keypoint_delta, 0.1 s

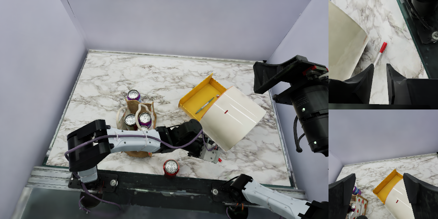R 263 313 281, -2 -2 100, 96 28 3, 90. L 194 740 204, 85 48 -19, -35 26 -90, 24. Camera 855, 1 88 48, 100 -2 0

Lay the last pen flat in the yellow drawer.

R500500500500499500500500500 L523536495495492479507481480
